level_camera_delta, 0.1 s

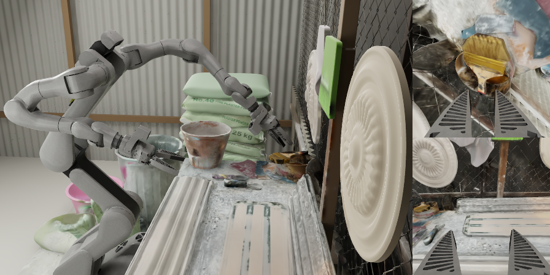R -105 648 1462, 93 35 -11, -12 1 -99, 118. L 394 722 1894, 68 73 -4, -42 43 80, 51. Camera 865, 0 34 94, 100 0 0

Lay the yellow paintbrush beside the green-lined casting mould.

L500502500500500500502
